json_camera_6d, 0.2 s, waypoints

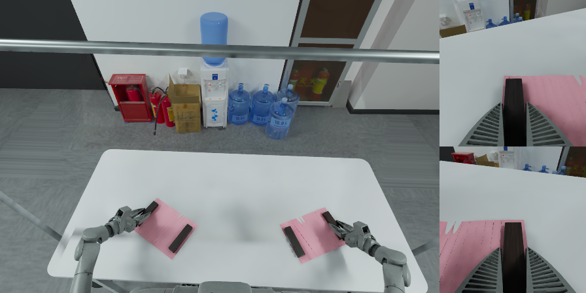R 624 423 1254, -28 -15 95, 94 -25 24, 38. L -411 366 1281, 42 -9 90, 84 42 -35, 36. Camera 1239, 1 -66 -75
{"right": {"position": [0.624, 0.423, 1.254], "rotation": [-0.201, -0.957, -0.208, 0.939, -0.249, 0.237], "gripper": 0.038}, "left": {"position": [-0.411, 0.366, 1.281], "rotation": [0.352, -0.902, -0.251, 0.836, 0.424, -0.349], "gripper": 0.036}}

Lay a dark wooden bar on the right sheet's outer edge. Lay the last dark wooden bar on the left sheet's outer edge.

{"right": {"position": [0.624, 0.425, 1.255], "rotation": [-0.205, -0.956, -0.209, 0.937, -0.254, 0.241], "gripper": 0.056}, "left": {"position": [-0.410, 0.367, 1.283], "rotation": [0.351, -0.902, -0.251, 0.836, 0.423, -0.350], "gripper": 0.055}}
